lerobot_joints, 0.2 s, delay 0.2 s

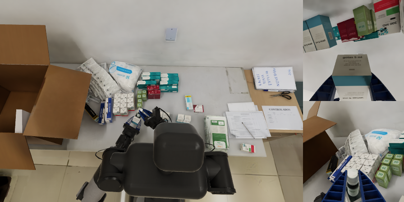R joints -2 -11 42 -125 169 -35 106, 344 133 248, 65 73 -20, 63 -67 -40, 21. L joints 30 33 -20 -114 9 -15 -83, 322 175 140, 91 -38 -16, 41 89 20, 50. Camera -16 45 1218, 41 2 -91, 3 -100 -1
{"right_j1.pos": -1.5, "right_j2.pos": -11.0, "right_j3.pos": 42.2, "right_j4.pos": -125.0, "right_j5.pos": 169.2, "right_j6.pos": -34.9, "right_j7.pos": 105.8, "right_grip.pos": 21, "left_j1.pos": 30.2, "left_j2.pos": 33.4, "left_j3.pos": -20.0, "left_j4.pos": -114.0, "left_j5.pos": 8.6, "left_j6.pos": -15.4, "left_j7.pos": -83.4, "left_grip.pos": 49}

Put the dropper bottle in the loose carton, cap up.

{"right_j1.pos": -0.6, "right_j2.pos": -10.6, "right_j3.pos": 42.8, "right_j4.pos": -123.1, "right_j5.pos": 169.5, "right_j6.pos": -32.7, "right_j7.pos": 105.2, "right_grip.pos": 11, "left_j1.pos": 30.2, "left_j2.pos": 33.4, "left_j3.pos": -20.0, "left_j4.pos": -114.0, "left_j5.pos": 8.6, "left_j6.pos": -15.4, "left_j7.pos": -83.4, "left_grip.pos": 41}
